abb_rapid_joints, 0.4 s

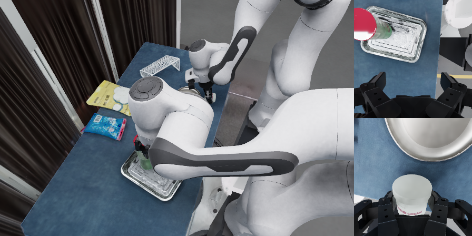R joints 16 -4 -14 -166 -11 147 -52, 276 -246 50, -25 -9 -96, 33 -95 1, 45. L joints 1 -40 0 -155 -1 112 44, 320 251 292, -4 -1 -100, -100 -3 4, 85. Camera 170 524 965, 20 -53 -82, -94 -35 0
T_ROB_R: MoveAbsJ [15.8,-3.9,-13.8,-166.3,-10.8,147.5,-51.9], vmax, fine, tool0;
T_ROB_R: g_MoveTo 44.8;
T_ROB_L: MoveAbsJ [0.8,-40.0,-0.1,-154.7,-0.7,112.3,44.0], vmax, fine, tool0;
T_ROB_L: g_MoveTo 84.9;

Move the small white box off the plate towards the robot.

T_ROB_R: MoveAbsJ [16.1,1.6,-13.6,-164.6,-7.4,151.3,-53.3], vmax, fine, tool0;
T_ROB_R: g_MoveTo 4.9;
